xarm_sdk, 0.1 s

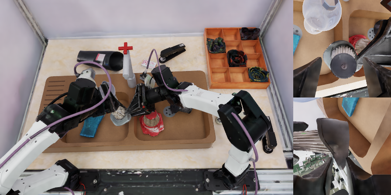R 232 73 152, -4 89 -46, 5 -46 -89, 23. L 238 146 204, 70 -29 -66, 0 -91 41, 69. Camera -167 -31 964, 49 4 -87, 0 -100 -5
right.set_servo_cartesian([232.3, 72.8, 151.7, -117.3, -1.3, 3.3])
right.set_gripper_position(229)
left.set_servo_cartesian([238.0, 145.6, 203.8, 148.3, -39.5, 21.5])
left.set_gripper_position(683)

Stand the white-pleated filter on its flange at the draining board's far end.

right.set_servo_cartesian([232.4, 72.8, 151.8, -117.4, -1.3, 3.3])
right.set_gripper_position(0)
left.set_servo_cartesian([238.8, 144.5, 204.0, 148.2, -39.6, 21.5])
left.set_gripper_position(675)
